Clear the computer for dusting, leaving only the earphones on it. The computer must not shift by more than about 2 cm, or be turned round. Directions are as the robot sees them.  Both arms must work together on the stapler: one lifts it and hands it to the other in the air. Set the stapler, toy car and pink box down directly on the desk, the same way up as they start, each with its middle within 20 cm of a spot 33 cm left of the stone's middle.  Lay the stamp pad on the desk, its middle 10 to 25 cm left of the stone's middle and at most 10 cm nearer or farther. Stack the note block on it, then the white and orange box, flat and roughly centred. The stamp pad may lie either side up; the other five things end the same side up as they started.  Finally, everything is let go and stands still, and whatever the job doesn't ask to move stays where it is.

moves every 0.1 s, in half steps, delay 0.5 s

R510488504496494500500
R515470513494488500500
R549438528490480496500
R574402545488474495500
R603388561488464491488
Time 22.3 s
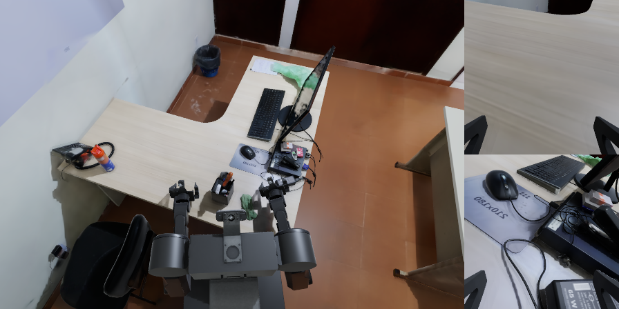C556 R554808420496538592594470517099e583801304 L441808414497538593600500504099e435805294

R611402563480458493488
R635450566470460489475
R639480568466462491482
R628510560464466490473
R614524555464472494484
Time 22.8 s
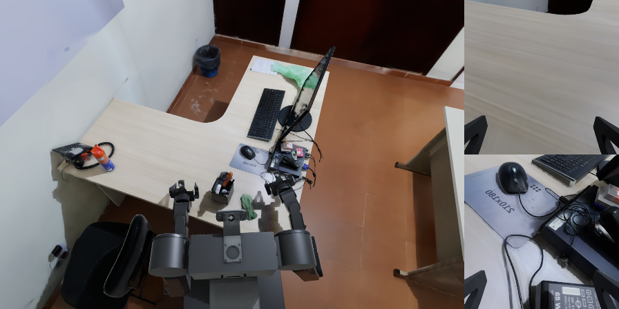C556 R560798423470552580588482544094e597792314 L441808414497538593600500504099e435805294

R588526538470482497485
R573522529478492497494
R546512510488498497500
R530510503494504498500
R516500499
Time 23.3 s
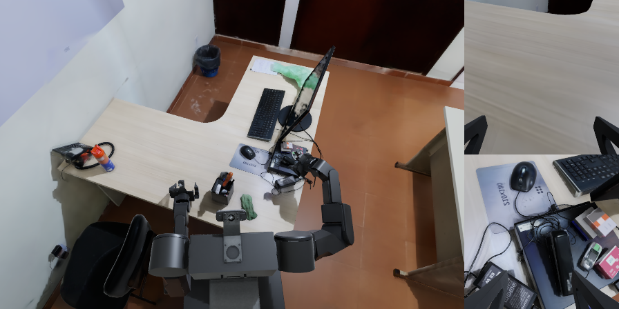C556 R583790436446570547561494579049e620768338 L441808414497538593600500504099e435805294

R514500497
R516500497
R514498497
R514500497
R508500498
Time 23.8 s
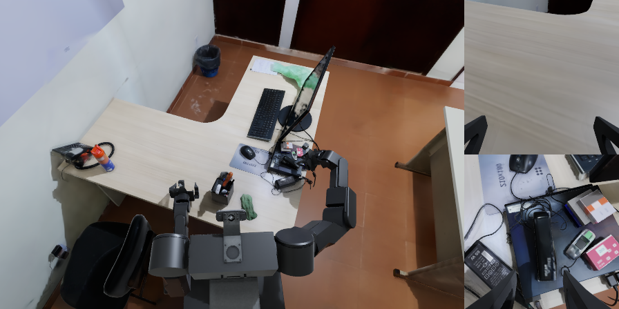C556 R590793440444573538557501582043e620759349 L441808414497538593600500504099e435805294

hold
hold
hold
hold
hold
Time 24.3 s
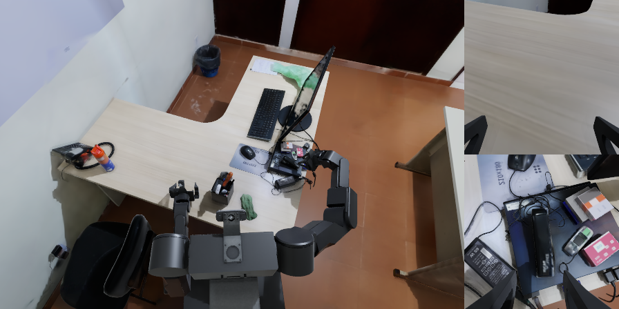C556 R592793439445574539558501581043e621758349 L441808414497538593600500504099e435805294

hold
R498516506500496500500
R495534512500490500500
R483558523498490504500
R461574530498488508500
R433568527497490514500
R431550523497496512500
R447534514500496506500e481498525
R447526512500494508500e485494523
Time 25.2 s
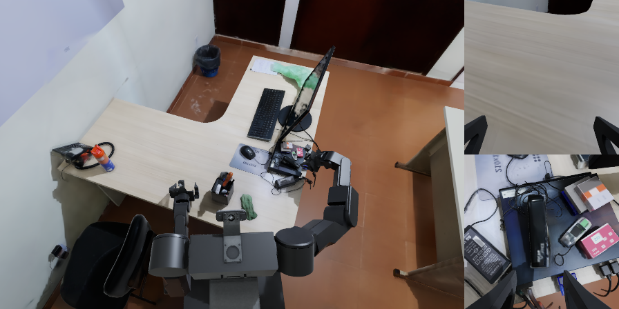C556 R598799440448577537554497584043e620757351 L441808414497538593600500504099e435805294

R458522506498492502500
R468520507
R462510508
R460506508
R458502510502496504500
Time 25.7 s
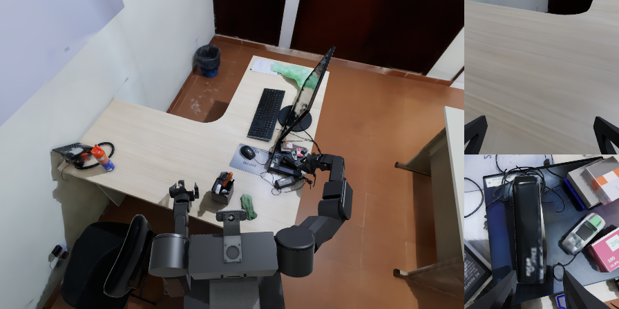C556 R592809443444575535552499585043e616756357 L441808414497538593600500504099e435805294

R460502510502496504500
R456502508502494506500
R460504506500494506500
R472502505
R492498504
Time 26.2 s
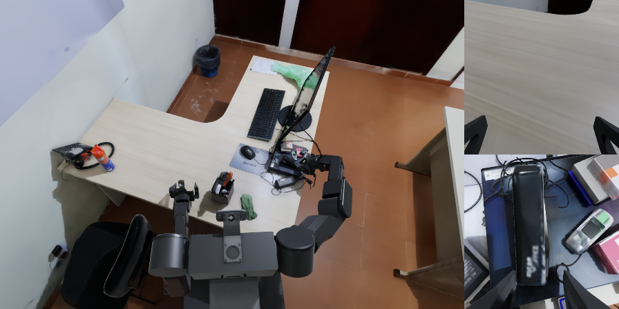C556 R593812443445576534552500585043e616755358 L441808414497538593600500504099e435805294

hold
hold
hold
hold
hold
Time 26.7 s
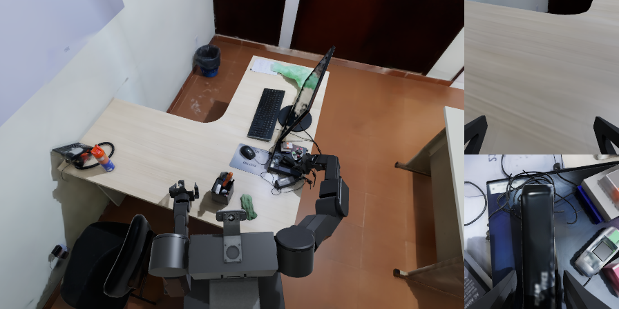C556 R587812444442574533550501586043e614756360 L441808414497538593600500504099e435805294

hold
hold
hold
R500500500500500500460
R500502500500500500460
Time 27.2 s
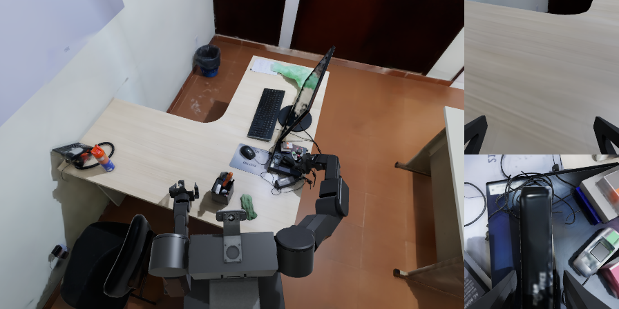C556 R588812444442574533551501586043e614756360 L441808414497538593600500504099e435805294

R500502500500500500472
R500502498500500498473
R500502498500500500473
hold
R510488494
R519474487
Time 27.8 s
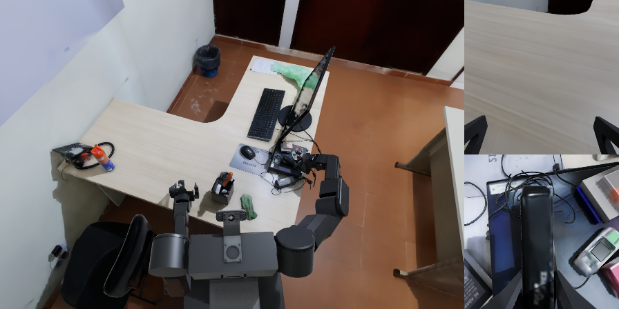C556 R588812444442574533550501586029e614756360 L441808414497538593600500504099e435805294

R541456480 L500490508498508500500
R559438475 L501482516496516502500
R547404486506502496490 L492456536494530506500
R518380501508500494490e543458476 L488438550492542508500
R445410512512484497490e516466505 L479422563493550514500
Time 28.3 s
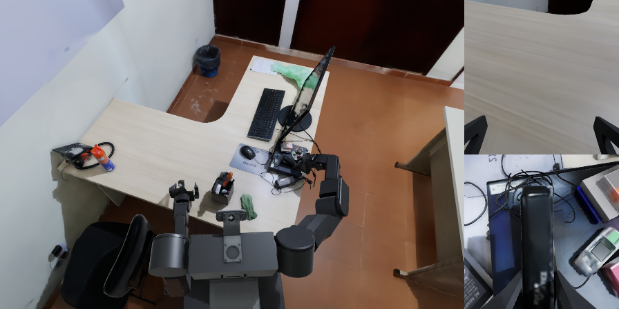C556 R587811443442575531550503587029e615756359 L441808414497538593600500504099e433804295

R408448506508472490490 L485428563489554512500
R382470507506470496490 L493440564487554513500
R353478512506468502490 L505448562487556511500
R335474517506466504490 L528462557490556510491
R343472515506466504490 L538472558490554510491
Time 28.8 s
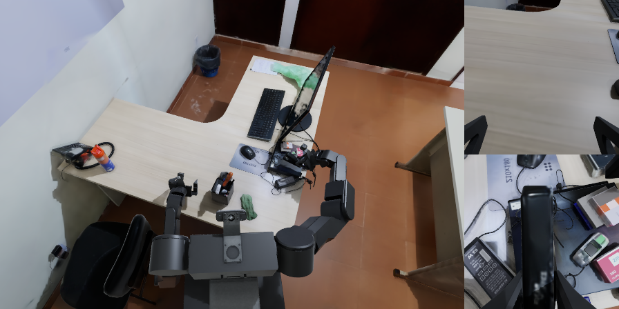C556 R585795441439574529546504589029e617754358 L444799421526545585596498472099e420799307

R355470516506468504490 L572488549490556506485
R359476516506470504490 L588498548492554506490
R363484516502472502490e419474567 L608506541492552500483
R363486514500474504490e411466566 L630512538494550498489
R381486515502476500490 L627512530494546498486
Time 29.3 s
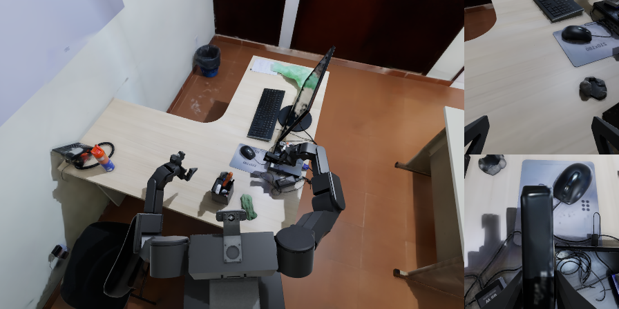C556 R556794443436576514525503597029e607753368 L452784433563553557566501425090e403782336

R389482513500480504490 L605512529494540500492
R419486510500486504490 L569508525494526500492
R443484512500492504490 L547508520494516500500
R478484509e481472515 L524510507496508502500
R492482510e498476510 L510506504e504486510
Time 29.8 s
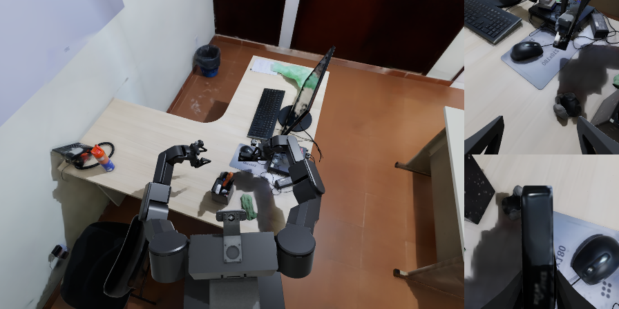C556 R523792445434575499499501600029e588750382 L478782441580556521524502403064e411768363

R504488506 L506500500e496490504
R508490506
R508490506 L500494504
R510490506 L500494504
R510490506 L500496502
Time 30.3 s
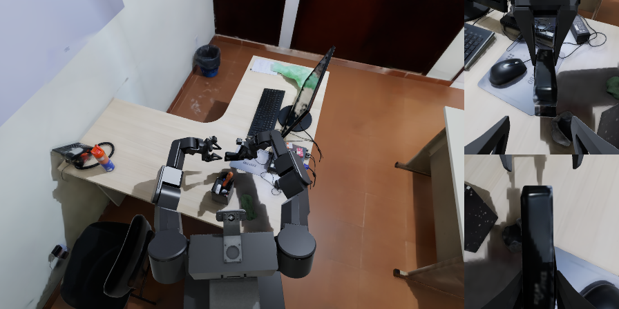C556 R509792446434574493491502600029e576746389 L489784444583556508510500400057e421759375

R508490506
R508494504
R508498502
R508500502
R508500500
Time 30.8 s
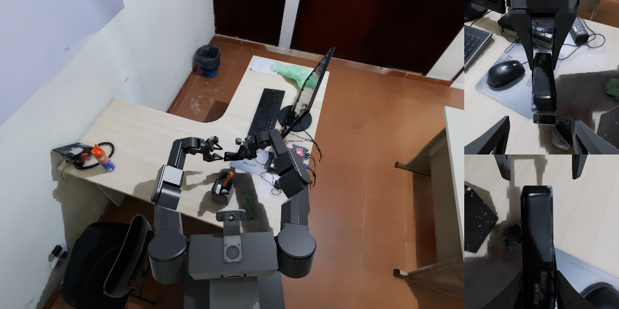C556 R509791446434574493491501600029e576745389 L490783444583556508509500400057e422758376

R508500500
R506500500
hold
hold
hold
